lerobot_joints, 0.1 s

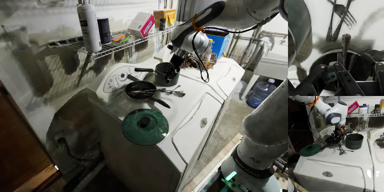R joints -16 -2 5 -132 28 137 -84, 541 -50 114, 20 28 -94, -82 58 0, 37. Camera 18 532 547, 64 -49 -59, -60 -80 2
{"j1.pos": -16.3, "j2.pos": -2.2, "j3.pos": 5.3, "j4.pos": -132.2, "j5.pos": 28.1, "j6.pos": 136.9, "j7.pos": -84.2, "grip.pos": 44}

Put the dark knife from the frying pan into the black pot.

{"j1.pos": -16.1, "j2.pos": 0.6, "j3.pos": 5.9, "j4.pos": -132.8, "j5.pos": 29.3, "j6.pos": 140.5, "j7.pos": -84.3, "grip.pos": 45}
